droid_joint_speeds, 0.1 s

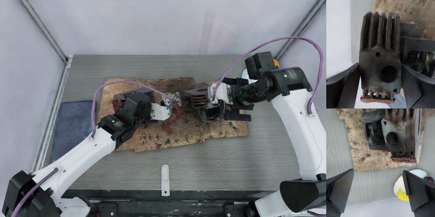R joints 11 99 106 -80 -19 -81, 355 -215 229, 21 37 -91, 97 3 24, 86. L joints -34 89 65 -18 -15 56, 389 129 169, 73 -19 -65, -68 -19 -71, 64. Camera 38 21 842, 44 1 -90, 1 -100 -1

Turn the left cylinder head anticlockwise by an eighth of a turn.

[-0.07, 0.15, 0.12, 0.07, -0.08, -0.38, 0.01, -0.09, 0.11, 0.11, -0.12, -0.22, -0.25, 0.74]
